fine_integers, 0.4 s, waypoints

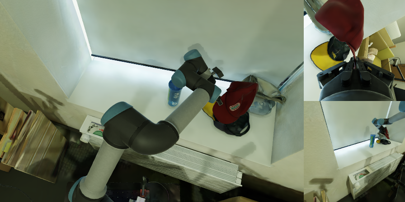R 549 -506 219, -51 -56 -65, -77 -3 64, 4. Camera 12 -168 1257, 46 1 -89, 1 -100 0
54909,-50553,21920,18036,-13946,-833,364

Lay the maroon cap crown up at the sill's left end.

57895,-33368,30480,20990,-10690,3201,7
